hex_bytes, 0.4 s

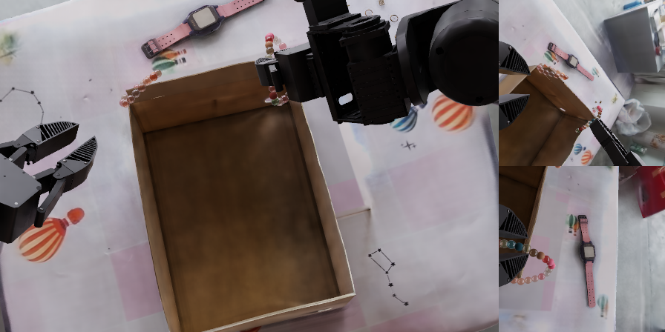R 31 779 373, -38 83 41, 87 18 45, 17. L -191 719 250, 48 59 65, 80 0 -60, 22. Camera 966, 0 96 30, 100 0 0

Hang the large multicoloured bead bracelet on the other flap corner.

8137FF7B1800800800C32800800800800800800C1A
